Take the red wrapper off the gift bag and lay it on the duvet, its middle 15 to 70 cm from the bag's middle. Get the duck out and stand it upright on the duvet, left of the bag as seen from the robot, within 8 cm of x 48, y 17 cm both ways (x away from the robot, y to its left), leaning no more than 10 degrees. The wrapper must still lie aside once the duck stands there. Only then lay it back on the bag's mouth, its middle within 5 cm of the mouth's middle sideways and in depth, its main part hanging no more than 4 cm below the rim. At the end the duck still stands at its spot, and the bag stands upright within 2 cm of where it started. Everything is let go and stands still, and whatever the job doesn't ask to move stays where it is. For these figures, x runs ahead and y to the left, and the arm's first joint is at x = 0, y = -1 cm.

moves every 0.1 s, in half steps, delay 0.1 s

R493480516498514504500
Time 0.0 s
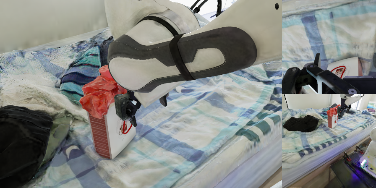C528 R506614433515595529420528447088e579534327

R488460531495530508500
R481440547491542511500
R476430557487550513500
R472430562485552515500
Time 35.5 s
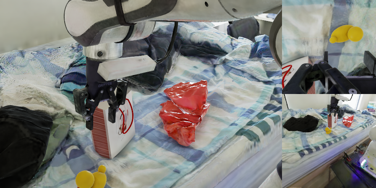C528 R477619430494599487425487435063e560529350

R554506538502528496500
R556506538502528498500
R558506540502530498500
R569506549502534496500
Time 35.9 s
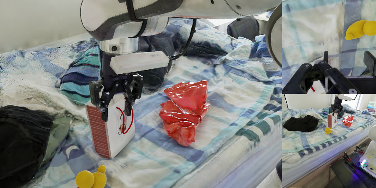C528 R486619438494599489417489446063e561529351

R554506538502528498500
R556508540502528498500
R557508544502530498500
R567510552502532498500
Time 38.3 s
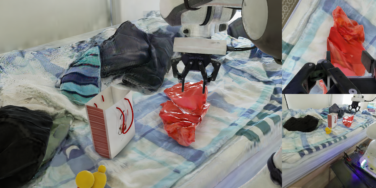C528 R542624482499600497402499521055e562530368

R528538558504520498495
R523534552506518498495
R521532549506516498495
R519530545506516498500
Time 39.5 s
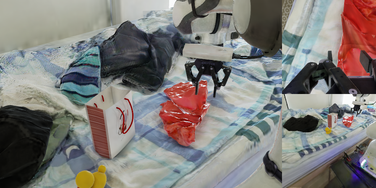C528 R552631492500600498406501534050e562532378

R499512520504506500500
R497512520504506500500
R497512518504506500500
R497512518504506500500
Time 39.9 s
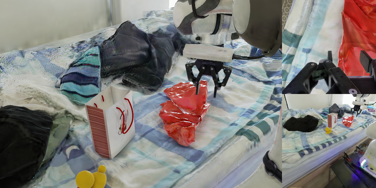C528 R552631493500600498406500535050e562533378

R497512516
R495508512
R496504506
R496500502
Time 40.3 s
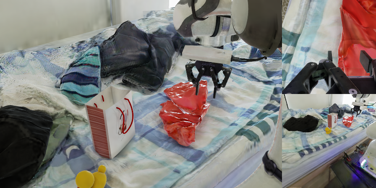C528 R552633495500600500407500537050e562533380

R496496500
R498496498
hold
hold
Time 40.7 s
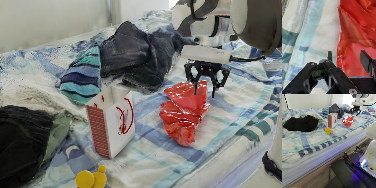C528 R552633495500600500407500537050e561533380

R500500496
R500500496
R500500496
R500500496
R500500496
R502528498
R502558502
R502572504
R502586504
R502582504
R500570504
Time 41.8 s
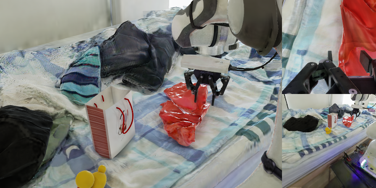C528 R552643496500600499407501537050e561534384

R500558502
R498546502
R498538500
R496532500
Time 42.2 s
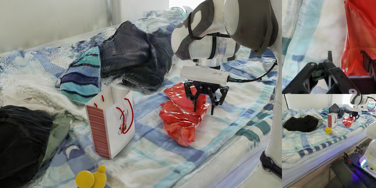C528 R552650496501600499407501538050e560536387

R496528500
R496524500
R496524500
R498526500
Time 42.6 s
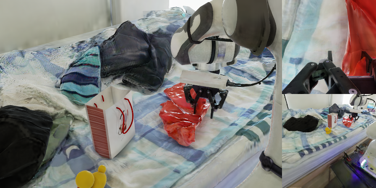C528 R552653496501600499407501537050e560536388

R498524498
R496520498502498502460
R496514498502498502460
R496510498502498502460
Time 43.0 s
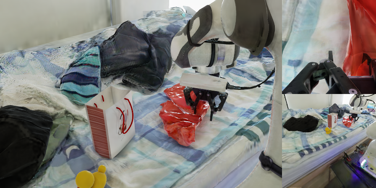C528 R552655496501600500407501537039e560537389

R496508498500498502462
R498508498500500502471
R498508498500500502479
R498506500500500502479
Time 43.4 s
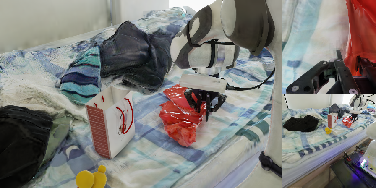C528 R552656496501600500407501537022e560537389

R498504500500498502479
hold
hold
hold
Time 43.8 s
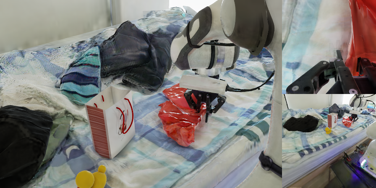C528 R552656496500600500407500537022e560537389

hold
hold
hold
hold
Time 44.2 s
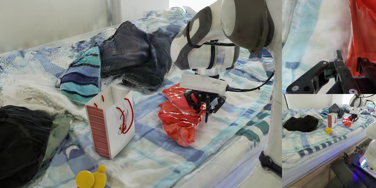C528 R552656496500600500407500537022e560537389

hold
R502466500
R502434500
R502388500
R500354496
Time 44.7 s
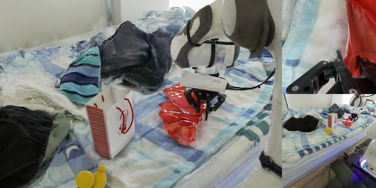C528 R552653497500600501407500537022e560536388

R503332492
R503326490
R503332488
R501340488
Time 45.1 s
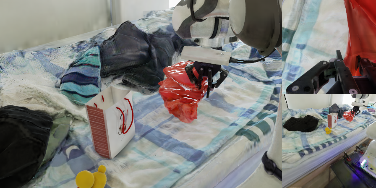C528 R551628497499600502407498536022e561533380

R487358483
R473374478496502496490
R452402471494504496490
R434424464494506496490
